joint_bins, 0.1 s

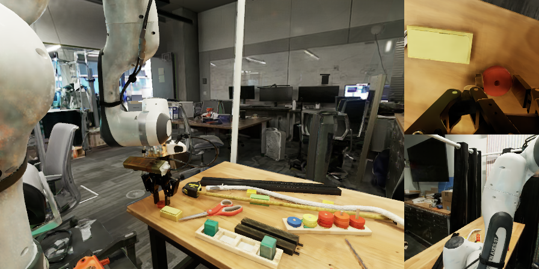R joints 29 31 7 -134 -13 165 23, 395 311 16, 0 -1 -100, -42 91 0, 36. Camera 58 -301 387, 64 74 -20, 76 -65 -2

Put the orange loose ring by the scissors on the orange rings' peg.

127 123 130 125 129 126 127 0
